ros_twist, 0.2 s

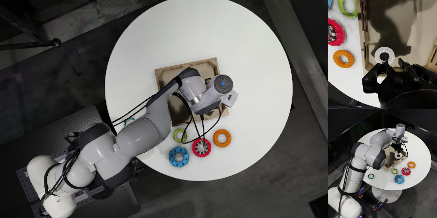R 731 84 54, 0 0 -100, 15 99 0, 42. Camera 475 32 1387, 3 6 -100, 91 -40 0

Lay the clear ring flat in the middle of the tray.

twist: {linear: {x: -0.001, y: 0.000, z: -0.064}, angular: {x: 0.00, y: 0.00, z: 0.00}}
gripper: {position: 0.043}
